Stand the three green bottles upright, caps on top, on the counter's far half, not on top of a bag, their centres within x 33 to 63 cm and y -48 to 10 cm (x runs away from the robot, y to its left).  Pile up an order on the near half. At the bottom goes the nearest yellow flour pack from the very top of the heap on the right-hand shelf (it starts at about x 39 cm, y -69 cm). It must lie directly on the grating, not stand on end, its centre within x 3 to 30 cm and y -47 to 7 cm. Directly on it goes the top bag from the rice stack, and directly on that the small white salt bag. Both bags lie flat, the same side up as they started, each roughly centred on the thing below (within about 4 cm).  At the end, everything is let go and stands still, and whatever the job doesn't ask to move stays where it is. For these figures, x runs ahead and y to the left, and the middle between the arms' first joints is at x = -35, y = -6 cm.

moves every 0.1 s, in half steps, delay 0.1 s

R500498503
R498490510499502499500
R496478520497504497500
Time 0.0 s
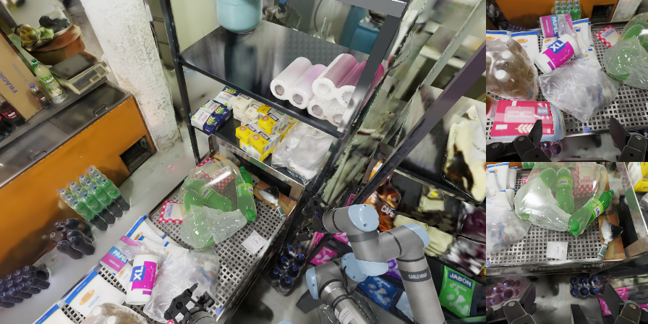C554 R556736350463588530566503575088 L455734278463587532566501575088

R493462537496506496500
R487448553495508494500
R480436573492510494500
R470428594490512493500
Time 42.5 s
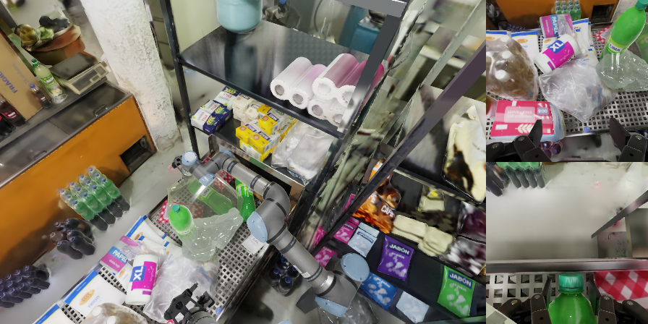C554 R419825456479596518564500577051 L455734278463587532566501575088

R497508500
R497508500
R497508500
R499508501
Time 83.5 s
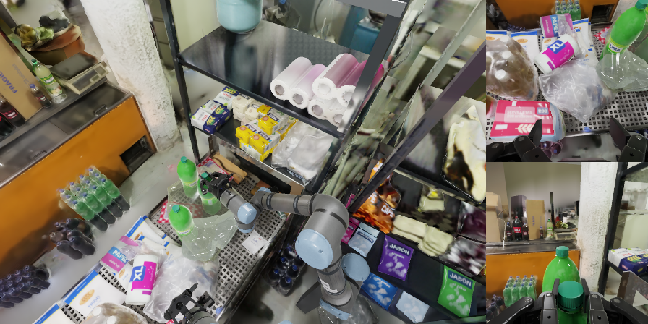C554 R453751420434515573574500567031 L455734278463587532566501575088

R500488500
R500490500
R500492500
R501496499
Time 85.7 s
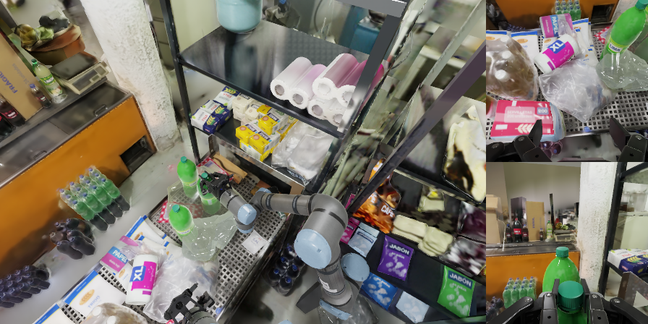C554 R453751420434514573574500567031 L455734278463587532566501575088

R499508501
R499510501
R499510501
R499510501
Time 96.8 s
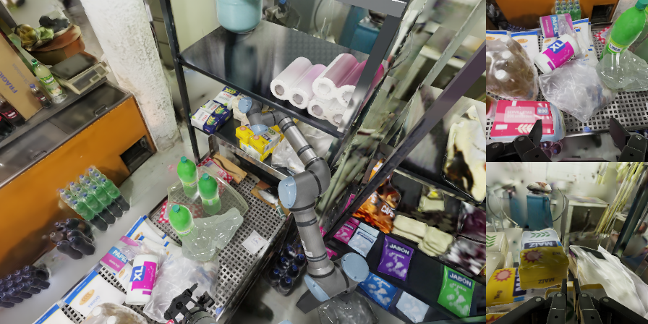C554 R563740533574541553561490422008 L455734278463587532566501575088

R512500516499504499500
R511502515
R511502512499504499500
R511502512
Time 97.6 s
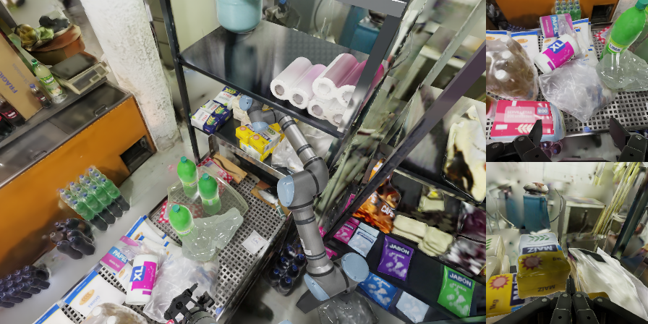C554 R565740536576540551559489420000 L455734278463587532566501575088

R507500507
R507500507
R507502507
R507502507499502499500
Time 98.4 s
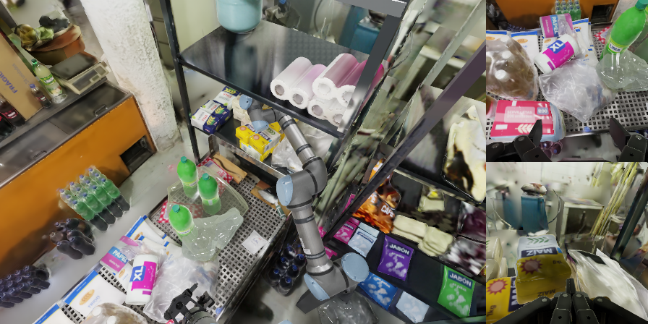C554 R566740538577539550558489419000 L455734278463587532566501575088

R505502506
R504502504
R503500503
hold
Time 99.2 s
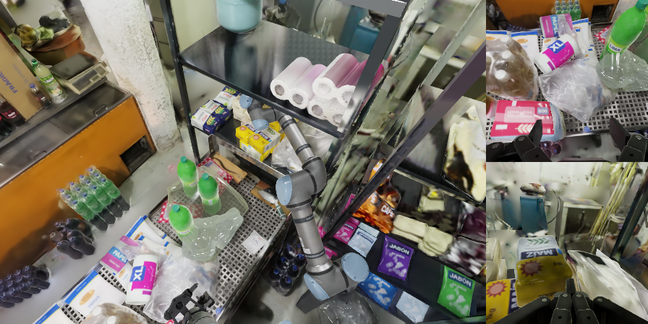C554 R567740539578539549557489419000 L455734278463587532566501575088

hold
R500504500
R500504500
R500506500
R500510500
R500510500
R499508499
R500506497
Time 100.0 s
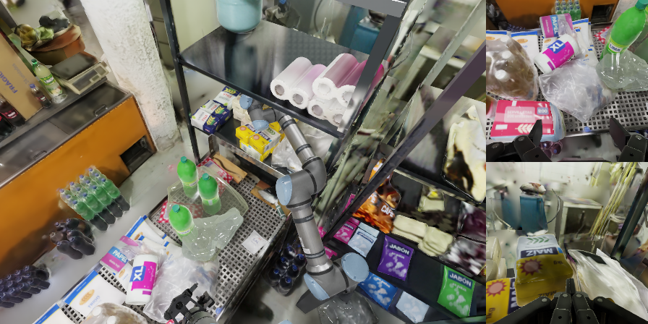C554 R567741539578539549557489419000 L455734278463587532566501575088

R500504497
R500502497
R500502497
R499502499
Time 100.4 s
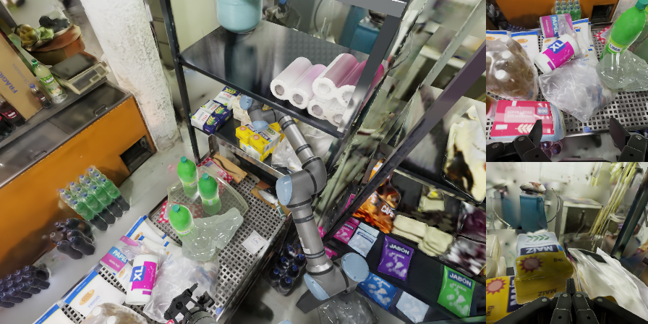C554 R567742539578539549557488419000 L455734278463587532566501575088

R499502499
R499504499
R499506499
R500500500
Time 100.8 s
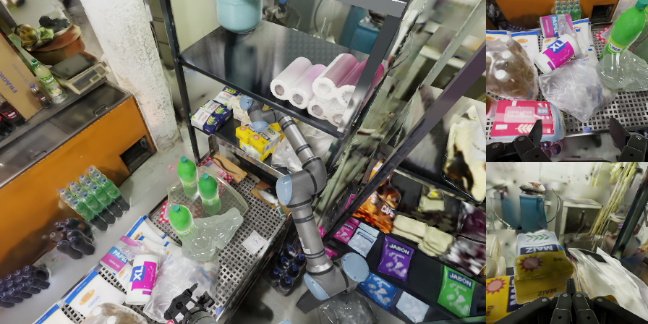C554 R567742539578539549557489419000 L455734278463587532566501575088

hold
R500498500
R500496500
R500496500
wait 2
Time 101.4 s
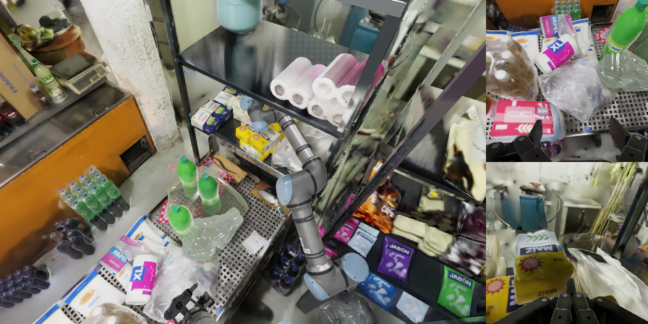C554 R567742539578539549557489419000 L455734278463587532566501575088

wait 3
R500502500
R499506499
R495506494
R489506491
R484504485
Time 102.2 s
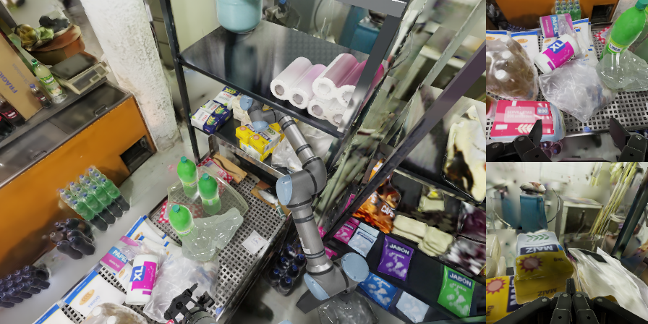C554 R567742539578539549557489419000 L455734278463587532566501575088

R478504479
R474504478
R474504478
R478504482
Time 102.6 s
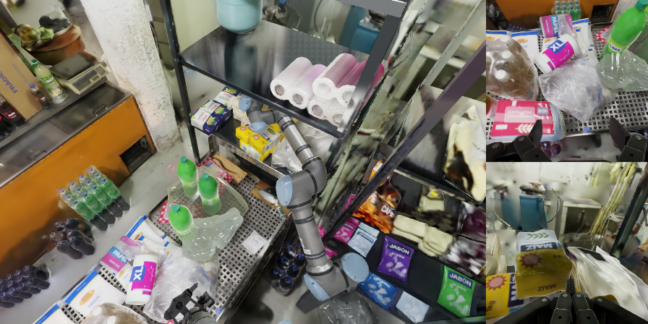C554 R565743537578539549557489419000 L455734278463587532566501575088

R478502482
R481502482
R482502484
R482502484
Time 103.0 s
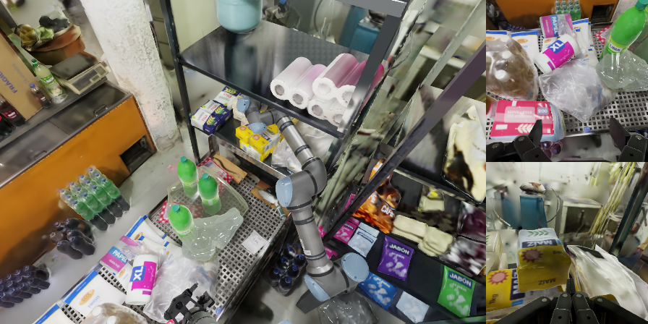C554 R563743535578539549557489419000 L455734278463587532566501575088

R482502484
R484502485
R485502487
R486502488
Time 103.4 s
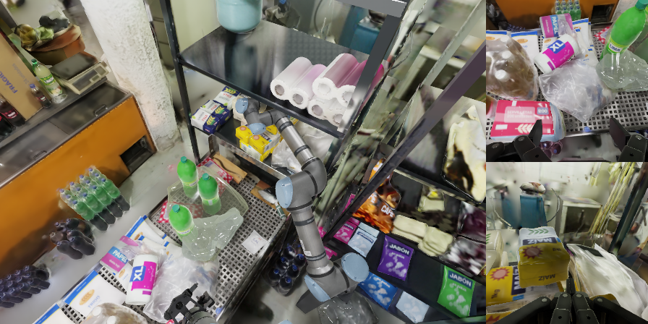C554 R562743533578539549557489419000 L455734278463587532566501575088

R486502488
R486502488
R488502490
R488502490
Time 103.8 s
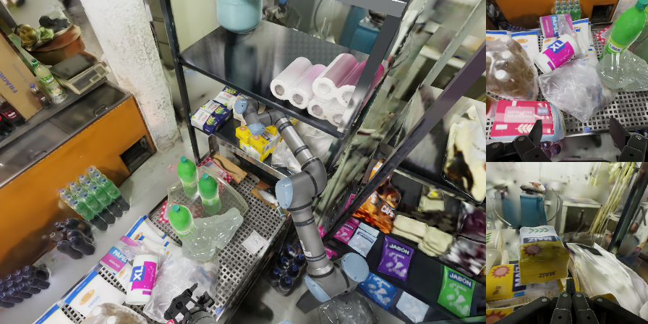C554 R560743532578539549557489419000 L455734278463587532566501575088

R489502491
R490502493
R490504493
R490504493
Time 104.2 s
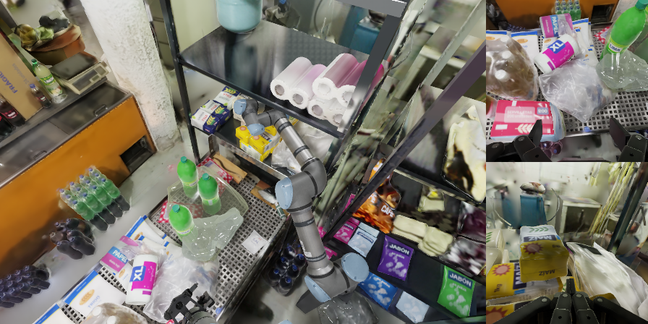C554 R560743531578539549557489419000 L455734278463587532566501575088

R490504493
R490504493
R490504493
R490502493
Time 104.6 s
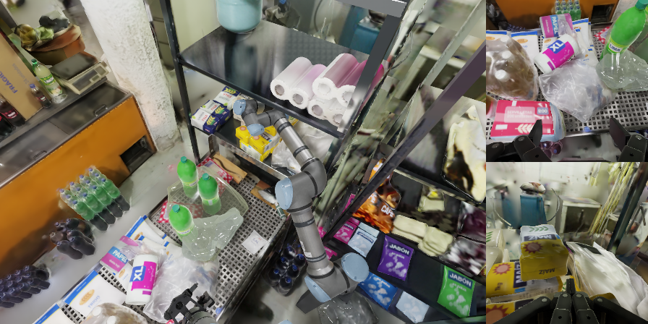C554 R559743531578539549557489419000 L455734278463587532566501575088

R489502491
R489502491
R490504493
R492504494
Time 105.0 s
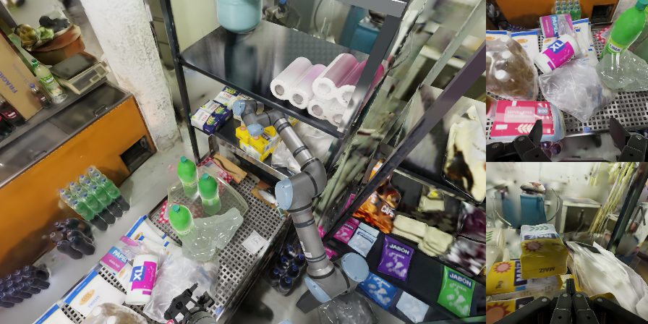C554 R558743530578539549557489419000 L455734278463587532566501575088

R493504495
R494504497
R496504498
R496502498
R496502498
R496502498
R496502498
R499494499500500500514
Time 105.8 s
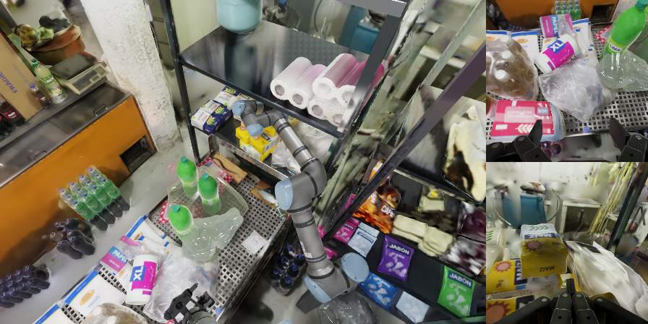C554 R558743530578539549557489419000 L455734278463587532566501575088

R501486499500500500506
R508486500500496503521
R514486503498492504521
R517488503497490506512
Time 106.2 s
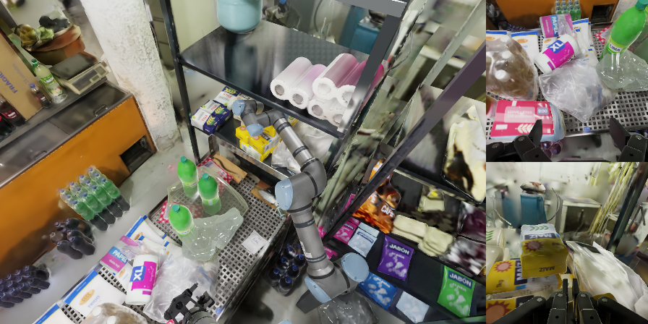C554 R558742530578539550558489419010 L455734278463587532566501575088

R520492504497488506527
R520496504497488508521
R518498502497486508515
R517498503497488508515
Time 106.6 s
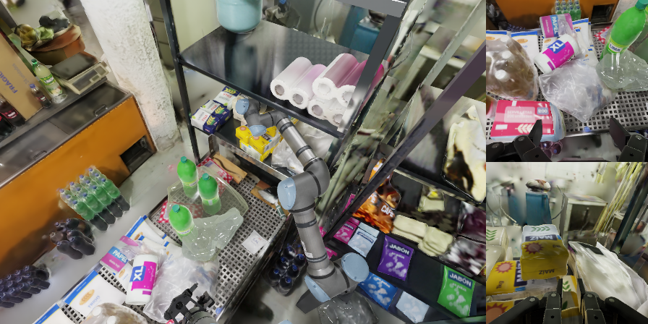C554 R560741530574542552562489422026 L455734278463587532566501575088

R515500502498488507520
R514502501497490506514
R513502502498490504514
R513502502498492504514
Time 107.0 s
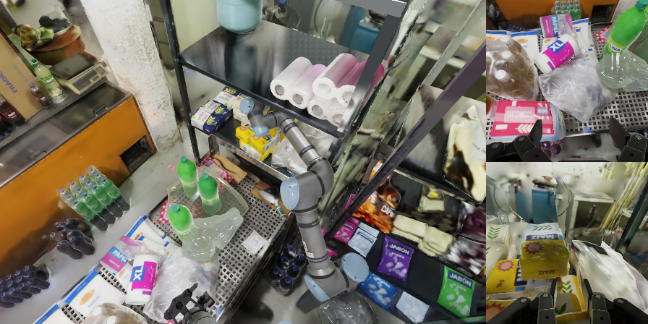C554 R562742531570545556566490425041 L455734278463587532566501575088

R511502500498492504505
R508504500498494504500
R506504500
R504506499
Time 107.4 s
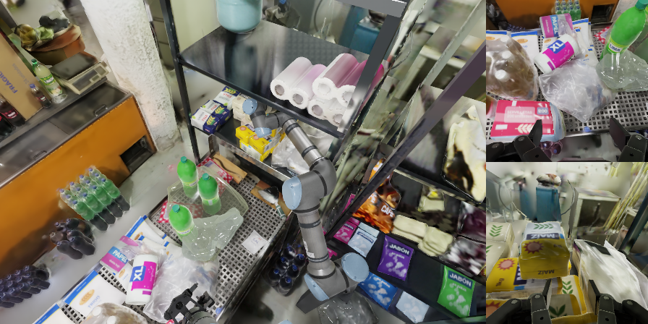C554 R563742531567546557568491428051 L455734278463587532566501575088

R501506499
R501506499
R501506499
R501506499
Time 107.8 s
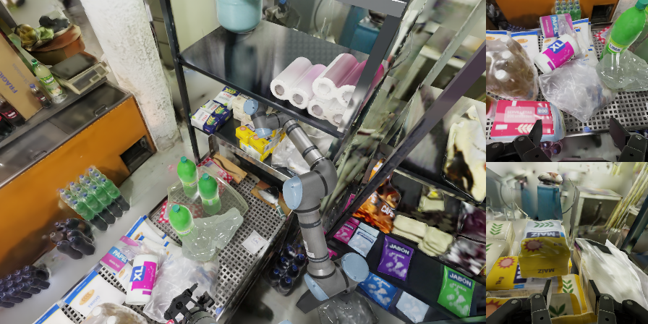C554 R563743531567547558569491428051 L455734278463587532566501575088

R501506499
R501506499
R501504499
R501506499
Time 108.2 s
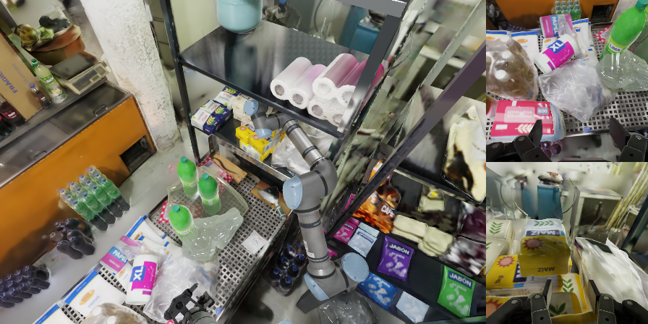C554 R563744531567547558569491428051 L455734278463587532566501575088

R501504499
hold
hold
hold
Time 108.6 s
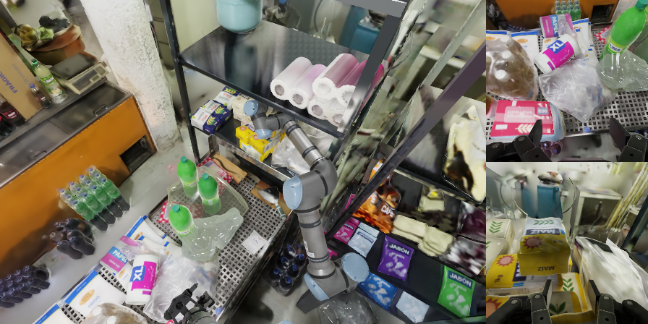C554 R563745531567547558569491428051 L455734278463587532566501575088

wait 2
R499500499
R497502497
R489504494
R483506491500496500500
R476506489
R471508486500494500500
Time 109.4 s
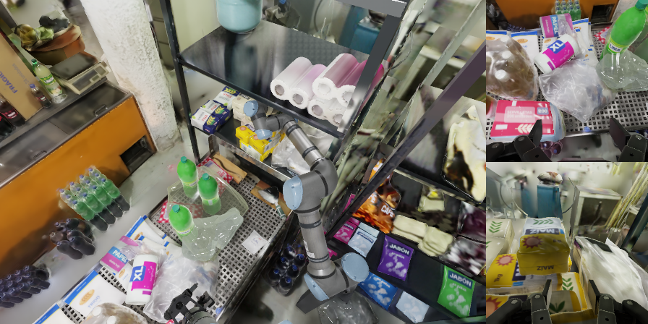C554 R563745531567547558569491428051 L455734278463587532566501575088

R468508486500492500500
R467508485500492500500
R467508485500492500500
R469508488499492499500
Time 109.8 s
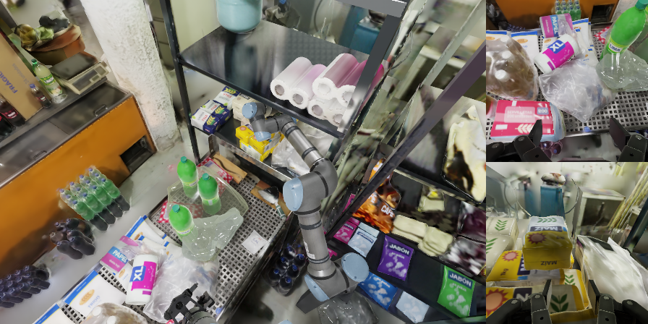C554 R560745529565547560571492430051 L455734278463587532566501575088

R468508486497492500500
R468508486497492500500
R467510485499492501500
R467510485499492501500
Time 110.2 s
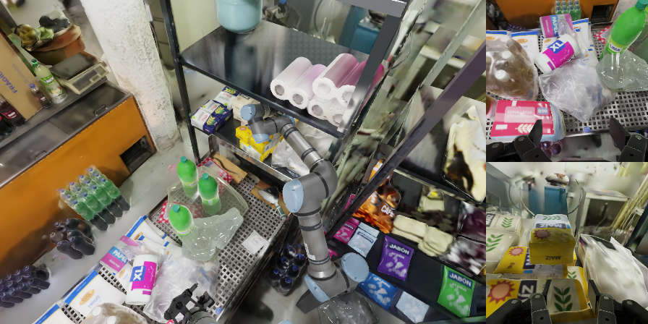C554 R557745527563547562573491432051 L455734278463587532566501575088

R469508488500492500500
R469508488500492500500
R469508488499492499500
R468508486499490499500
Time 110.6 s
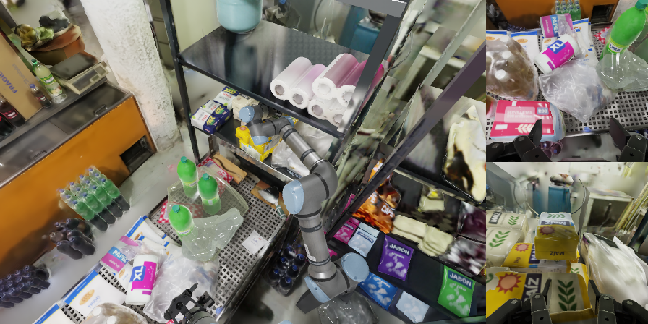C554 R554745526561547564575492434051 L455734278463587532566501575088

R465508486497490500500
R469510488497492500500
R468510486499492501500
R467510487499490501500
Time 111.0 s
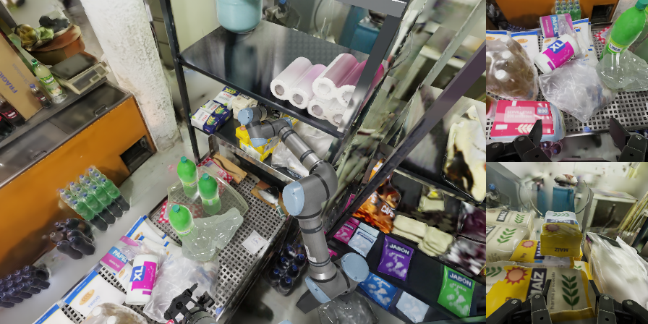C554 R551745524559547566577491437051 L455734278463587532566501575088

R465510486499490501500
R465510486499490499500
R467512487499490499500
R467512487499490499500
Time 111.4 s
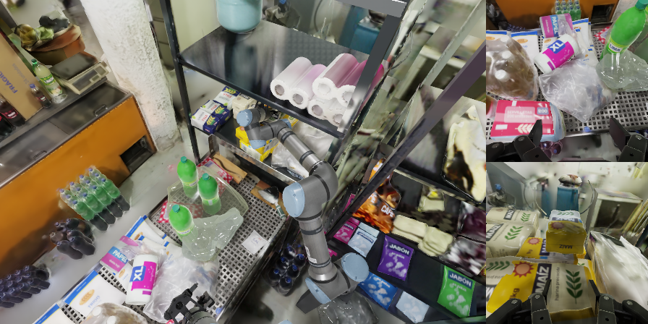C554 R548745522557547568579492439051 L455734278463587532566501575088

R467512487497490500500
R465512486497490500500
R465512486497490500500
R469512488497490500500
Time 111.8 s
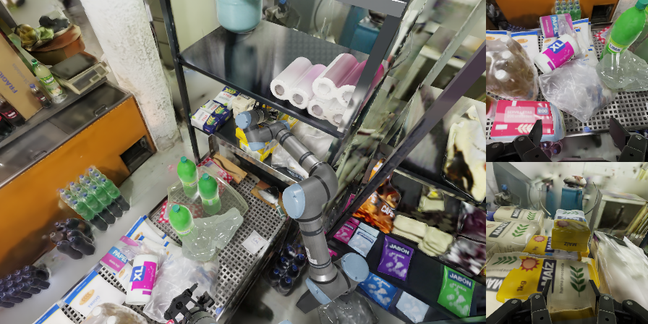C554 R545745521555546570581491442051 L455734278463587532566501575088

R468512486497490500500
R467512487497490500500
R464512484497490500500
R464512484499488501500
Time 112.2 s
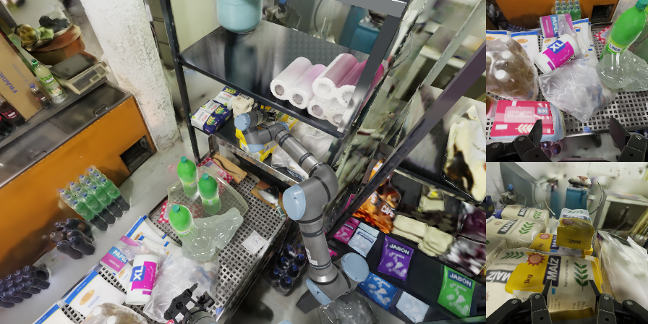C554 R541745519552547572583491445051 L455734278463587532566501575088

R468512486500490500500
R468514486500490500500
R471514486499490499500
R471514486497490500500
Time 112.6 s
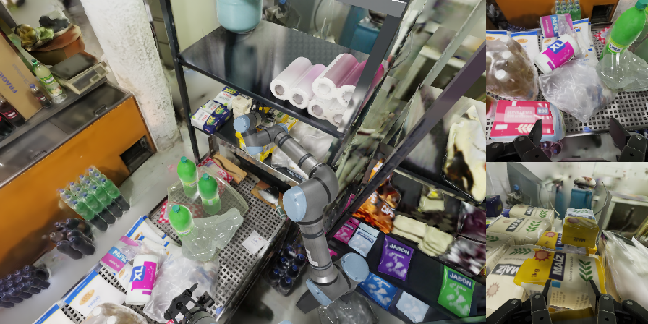C554 R538746518549546574585492448051 L455734278463587532566501575088

R472514488497492500500
R472512488497492500500
R474512489497492500500
R478512491497494500500
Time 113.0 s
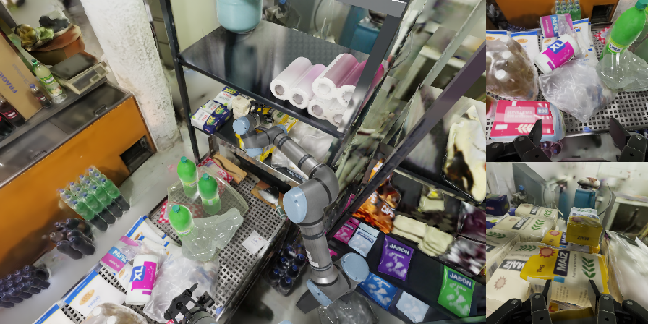C554 R536746516547546575587492451051 L455734278463587532566501575088

R478512491497494500500
R479512492497494500500
R481512491497494500500
R482512492
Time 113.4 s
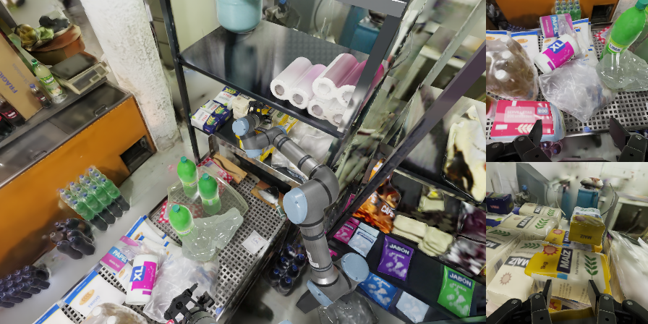C554 R534746515545547576588492453051 L455734278463587532566501575088

R483512494
R483512494
R485512495499496499500
R485512495
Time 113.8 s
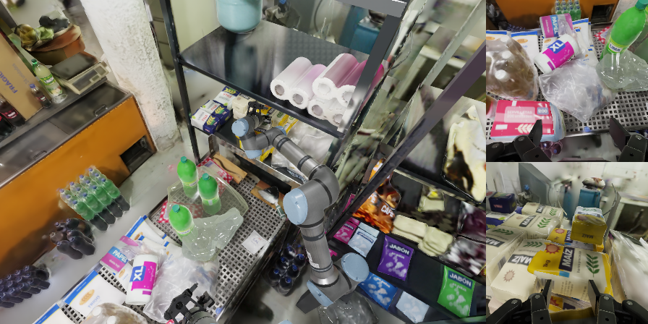C554 R533746515544547577588492454051 L455734278463587532566501575088

R485512495
R486512494499496499500
R486512494
R486512494497496500500
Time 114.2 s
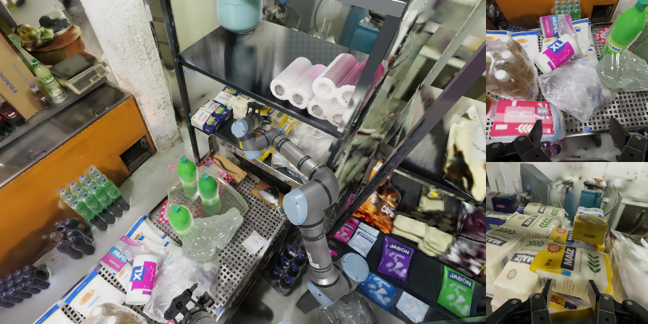C554 R532746514544546577589492455051 L455734278463587532566501575088

R486512494
R485512495497496500500
R485512495
R487512495
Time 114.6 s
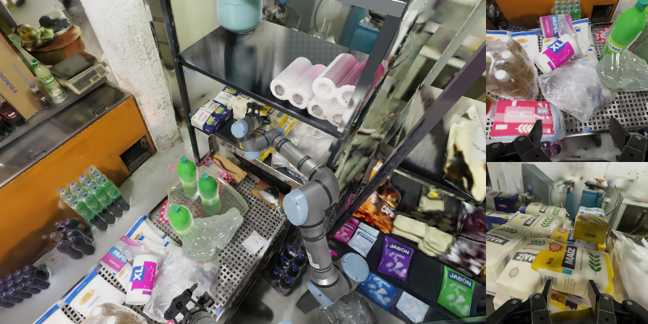C554 R531746514543546578589492456051 L455734278463587532566501575088

R489512497
R490512498
R490512498
R493512498
R493512498
R493512498
R493512498
R493512498
R494496500501498501500
R493480501506500503500
R492454494512504508500
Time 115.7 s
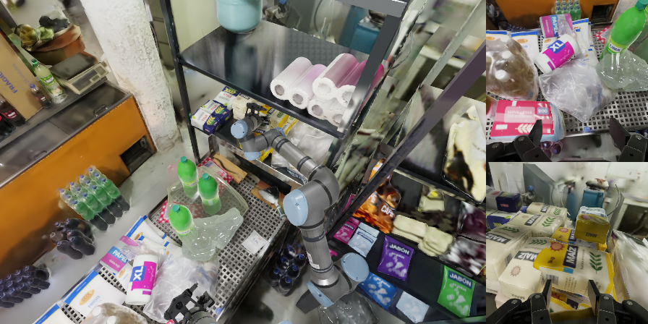C554 R530746513542546578590492456051 L455734278463587532566501575088

R491428484518506511500
R490430474515506510509
R489444464512504508509
R486464458507500505508
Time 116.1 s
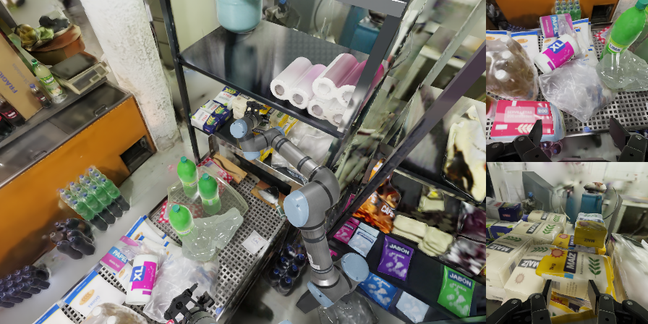C554 R529740512542544580589497455051 L455734278463587532566501575088

R485480454504498502508
R483490453
R483494453
R483496453
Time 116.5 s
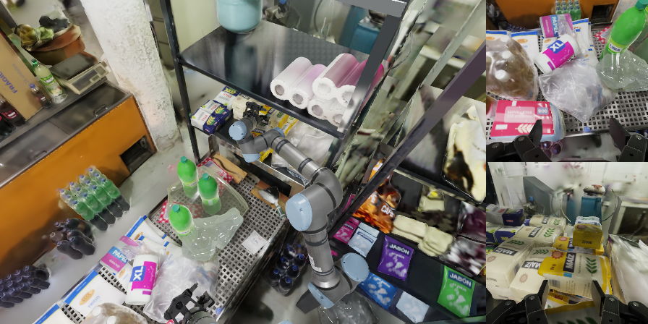C554 R528736506541542581589499455059 L455734278463587532566501575088

R483496453500496500507
R483496453500496500507
R485496451500496500507
R485498451501496501507
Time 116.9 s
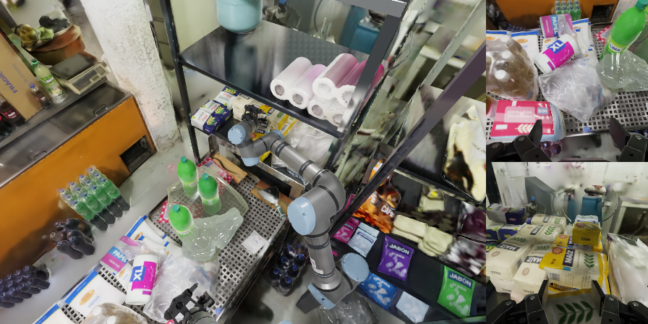C554 R526736501540542581590499456061 L455734278463587532566501575088

R485498451
R483498453
R483496453500498500500
R487498463
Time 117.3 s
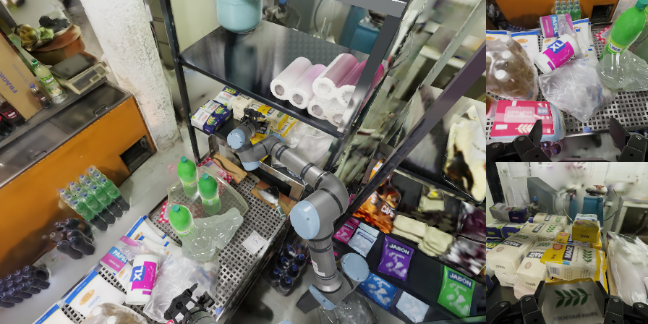C554 R524735495539542582590500457066 L455734278463587532566501575088

R487498463501498499508
R487498463501496499508
R486498458501496499508
R486496456500496500508
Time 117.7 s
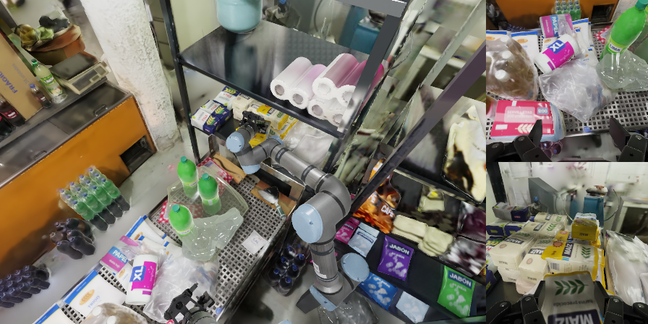C554 R523735490538542582591500458069 L455734278463587532566501575088

R485496454
R483496453
R483498453500498500500
R487498463
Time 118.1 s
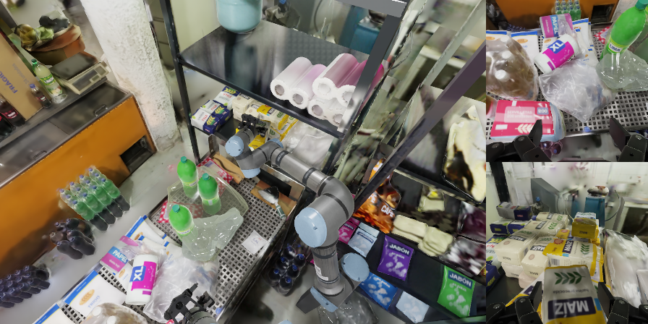C554 R521735485537542583591500459074 L455734278463587532566501575088

R487498463500498500507
R487498463501496499507
R486498458501496499507
R485498454501496499507
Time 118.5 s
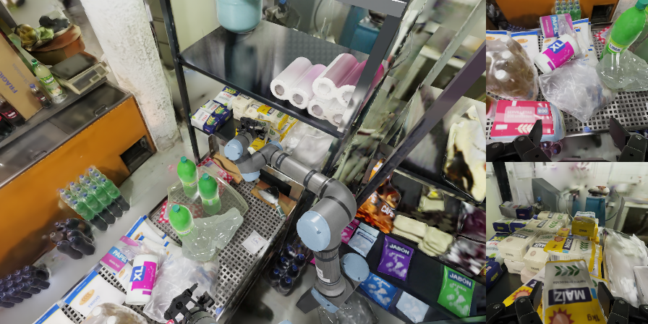C554 R520734480536541583592500460076 L455734278463587532566501575088

R485498454
R485498454
R486498456
R487498463500498500500
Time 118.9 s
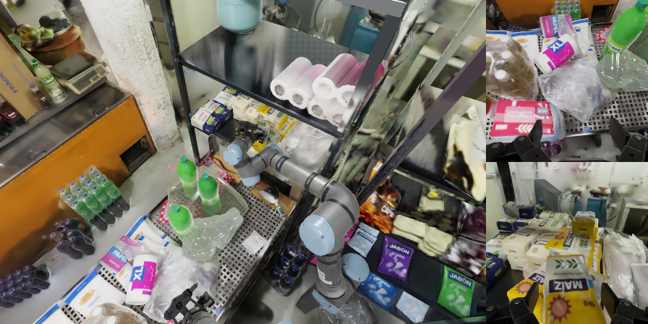C554 R518734475535541584592500461081 L455734278463587532566501575088

R489498464500498500507
R489498467500498500507
R488498470500498500507
R490498471500498500507
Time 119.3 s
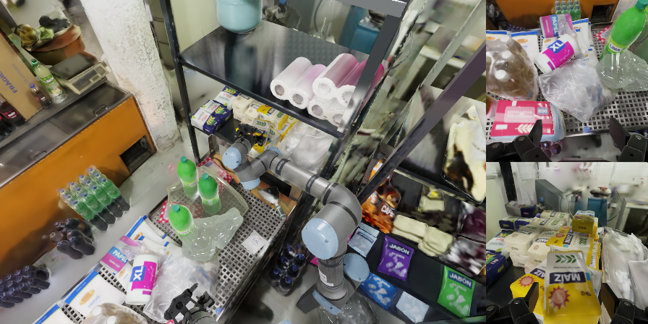C554 R517734471535541584592500462083 L455734278463587532566501575088

R491498473
R491500476
R492500477
R492500480
